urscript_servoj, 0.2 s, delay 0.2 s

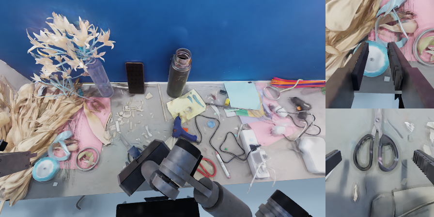R joints 142 -111 -135 -65 20 90 12, 385 85 50, 32 28 -91, 66 -75 1, 81. L joints -109 -83 105 -133 -9 134 -23, 391 411 138, 29 1 -96, 2 -100 -1, 21. Camera 306 22 622, 43 -8 -90, -7 -100 6
servoj([2.4815, -1.9406, -2.3507, -1.1331, 0.3518, 1.5677, 0.2090]) # right
rq_move(30) # right
servoj([-1.9060, -1.4494, 1.8413, -2.3286, -0.1613, 2.3383, -0.3935]) # left
rq_move(197) # left

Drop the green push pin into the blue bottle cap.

servoj([2.5152, -1.9495, -2.3173, -1.1719, 0.3643, 1.6341, 0.2140]) # right
rq_move(29) # right
rq_move(200) # left
